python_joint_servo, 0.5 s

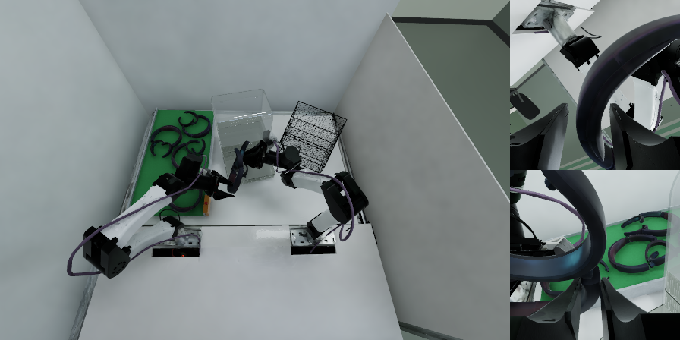R joints 30 88 38 65 -45 22, 266 24 272, 18 97 18, 97 -14 -20, 15. L joints -27 54 41 -33 40 -102, 139 58 231, 11 -82 -56, 77 -29 57, 37. Camera -164 1 964, 47 -4 -88, -2 -100 4
right.servo_j([0.515, 1.531, 0.665, 1.138, -0.791, 0.387])
right.gripper.move(0.015)
left.servo_j([-0.473, 0.937, 0.718, -0.584, 0.692, -1.786])
left.gripper.move(0.037)

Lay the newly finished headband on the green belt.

right.servo_j([0.516, 1.531, 0.665, 1.136, -0.790, 0.386])
right.gripper.move(0.000)
left.servo_j([-0.474, 0.935, 0.716, -0.583, 0.692, -1.786])
left.gripper.move(0.000)
